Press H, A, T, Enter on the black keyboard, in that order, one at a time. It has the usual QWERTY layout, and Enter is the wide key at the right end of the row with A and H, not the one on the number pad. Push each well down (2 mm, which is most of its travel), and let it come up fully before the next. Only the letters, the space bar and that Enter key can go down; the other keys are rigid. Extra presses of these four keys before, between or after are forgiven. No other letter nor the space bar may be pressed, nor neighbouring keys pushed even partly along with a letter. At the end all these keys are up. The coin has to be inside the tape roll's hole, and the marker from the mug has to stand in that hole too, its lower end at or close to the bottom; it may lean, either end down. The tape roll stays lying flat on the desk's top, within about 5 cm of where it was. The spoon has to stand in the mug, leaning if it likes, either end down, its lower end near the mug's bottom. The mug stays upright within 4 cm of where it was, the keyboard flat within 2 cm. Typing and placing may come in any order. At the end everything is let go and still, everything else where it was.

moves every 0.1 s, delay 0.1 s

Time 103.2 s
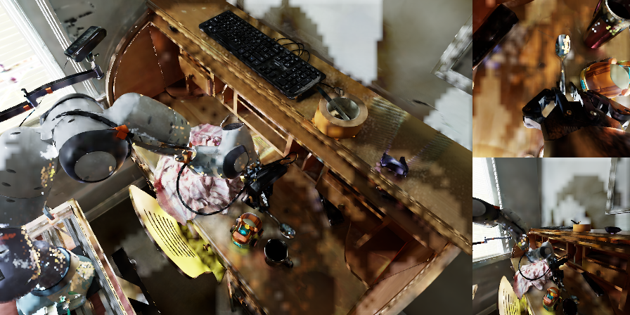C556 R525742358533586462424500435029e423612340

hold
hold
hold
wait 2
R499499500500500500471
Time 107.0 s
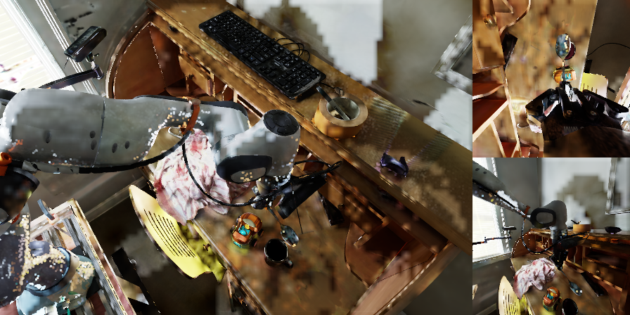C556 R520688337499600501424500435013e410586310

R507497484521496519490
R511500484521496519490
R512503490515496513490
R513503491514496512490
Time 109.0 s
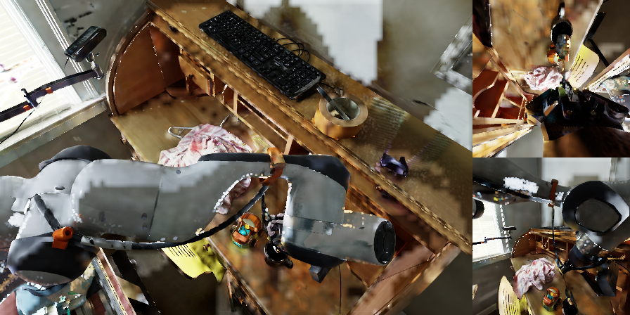C556 R521683324459581543428500431013e433605297

R503504499
R502503499
hold
hold
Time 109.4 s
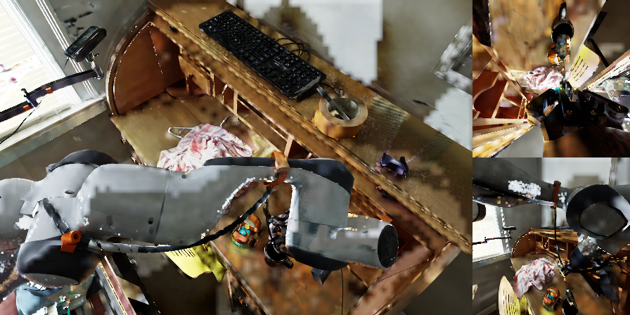C556 R522684324458580543429500430013e435608297

R499498500
R499498500
R498499500
R498499500
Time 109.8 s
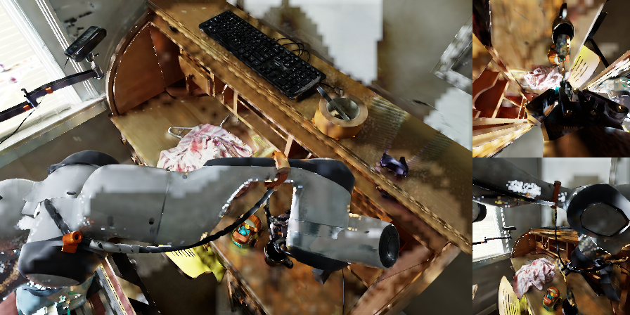C556 R523684324458580543429500430013e435608297

R498499500
R498499500
R498499500
R498499500
R498504500
R498509500
R498520500
R499529500
R501537500
R502541501
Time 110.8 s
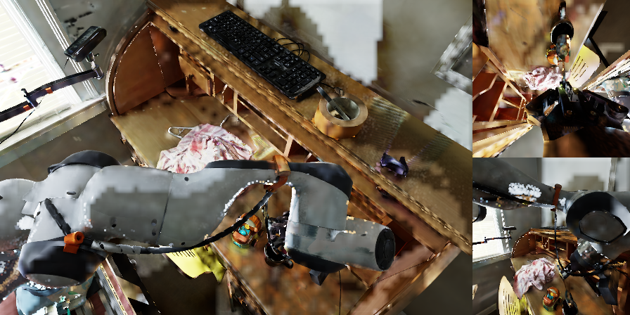C556 R521688324457579544429500430013e435608297

R503542501
R504540501
R504531501
R504526501
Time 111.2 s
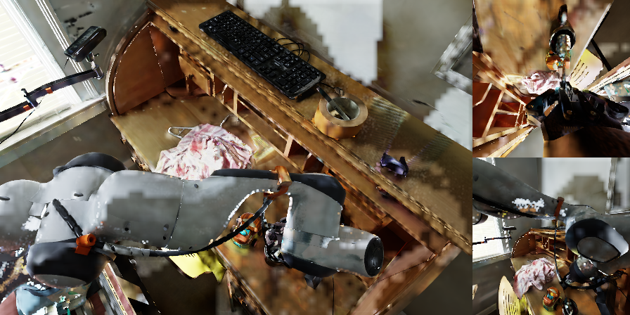C556 R521698324456579544429499430013e437610297

R505522501
R505521501
R505520501
R504519501
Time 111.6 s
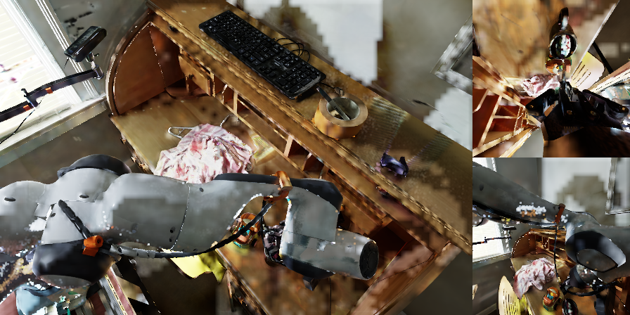C556 R521703324457579544429499430013e438612297

R504518501
R504517501
R504517501
R505515501
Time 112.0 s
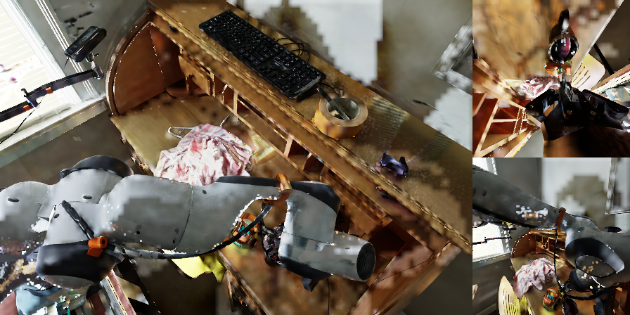C556 R521706324457579544429499430013e438613298

R505512501
R505510501
R505508501
R505507501
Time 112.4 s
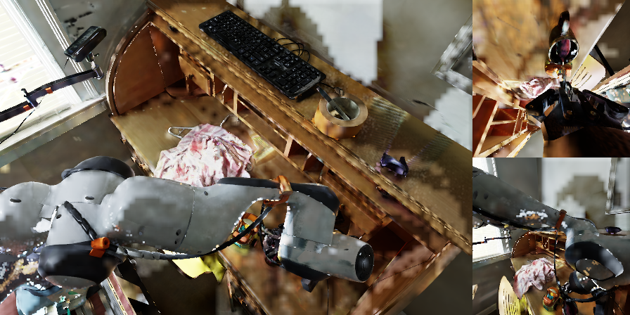C556 R521708323457579543429499430013e439613298

R503506501
R502505501
R501503501
hold
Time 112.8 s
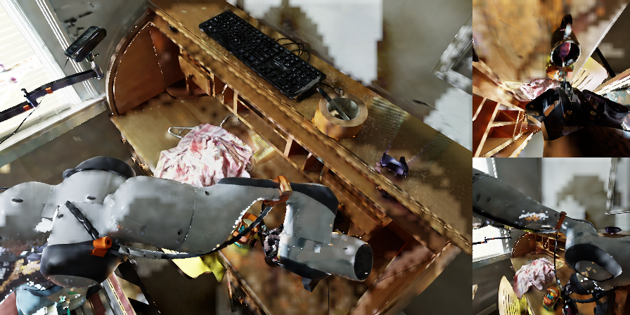C556 R522710324458580543429500430013e439614298

hold
hold
hold
R500499499500500500533
R500499499500500500533
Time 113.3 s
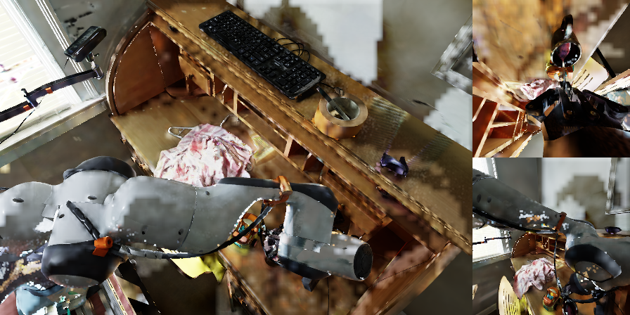C556 R522710324458580543429500430013e439614298

R500499499500500500531
R500499499500500500522
R500499499500500500513
hold
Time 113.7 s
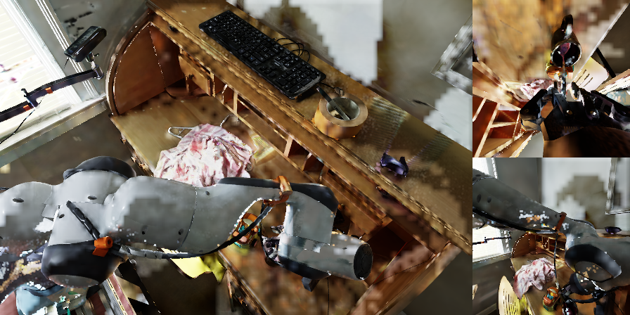C556 R522710324458580543429500430043e439614298

hold
hold
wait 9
R501496499500500500540
R502492497500500500540
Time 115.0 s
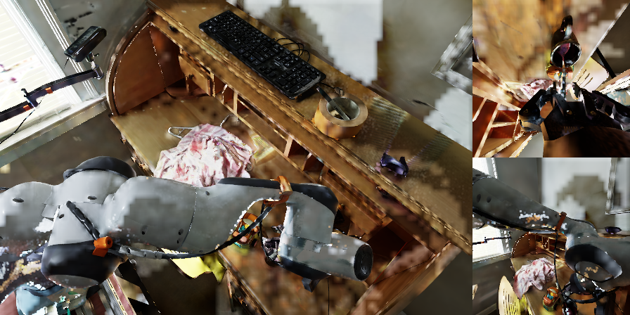C556 R522710324458580543429500430047e439614298

R506483493500500500540
R508474489500500501531
R510468486500500501523
R512466484500500501514
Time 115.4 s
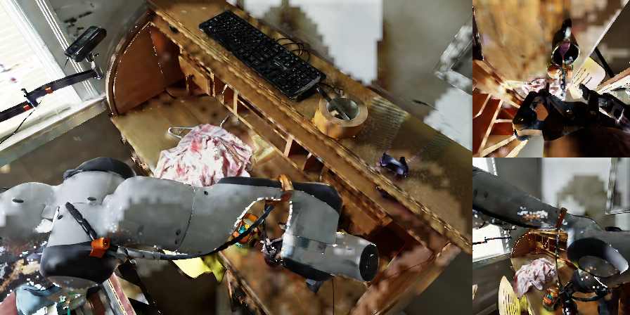C556 R524705322459580543429501430080e439614297

R511474487
R509483490
R506495495498501503500
R504503498498502503500
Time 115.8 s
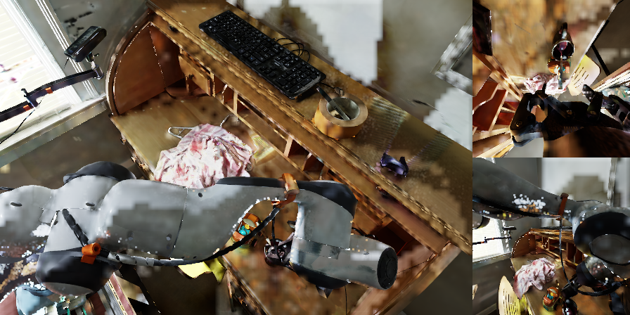C556 R527695318460580544430504429089e439614295

R503507499498502504500
R502508499498502504500
R502506499498502503500
R502505499498502503500
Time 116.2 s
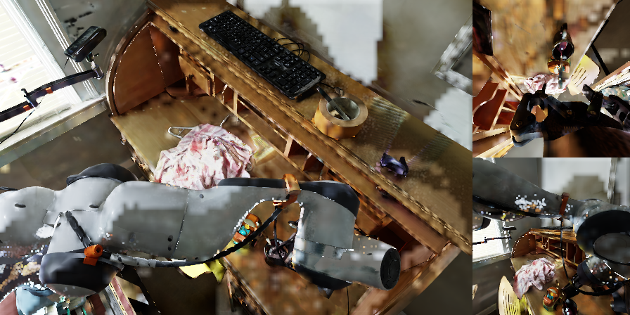C556 R527695318459580544429503429089e440615295

R501504499498501502500
R501503499
R501502498
hold
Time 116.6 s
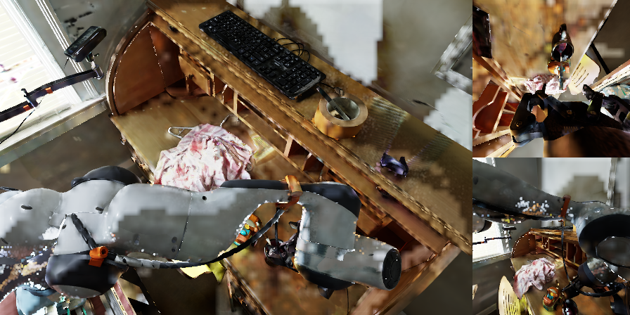C556 R528696318458580544428501430089e441617295

hold
hold
hold
hold
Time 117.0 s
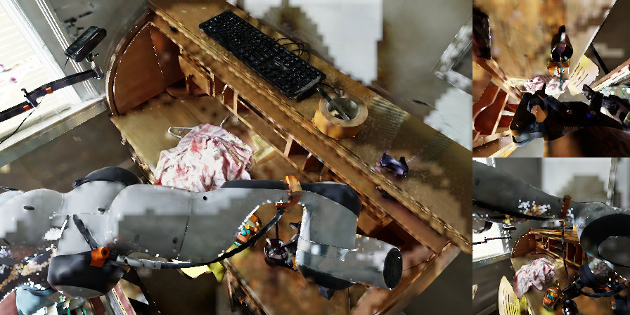C556 R528697318458580543429500430089e441618295

hold
hold
hold
hold
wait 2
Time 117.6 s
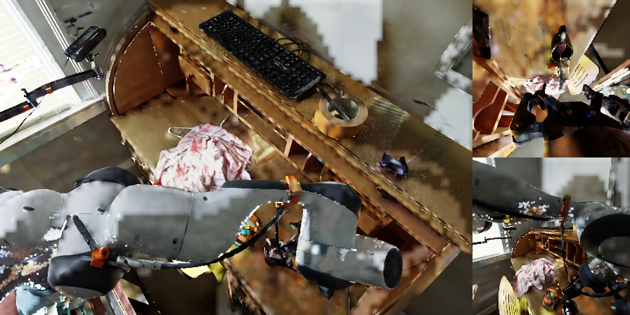C556 R528697318458580543429500430089e441618295

hold
hold
hold
hold
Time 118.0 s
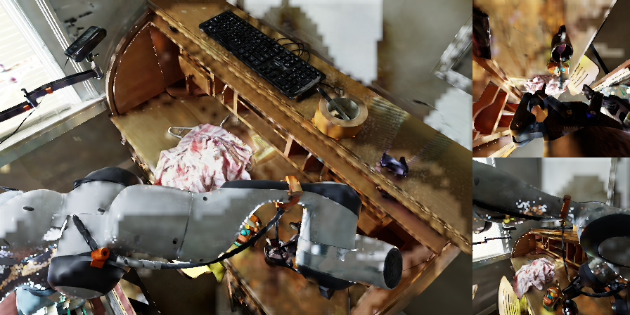C556 R528696318458580543429500430089e441618295

hold
hold
hold
hold
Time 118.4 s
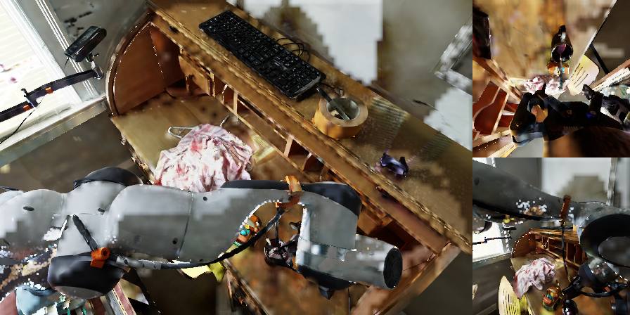C556 R528696318458580543429500430089e441618295

done
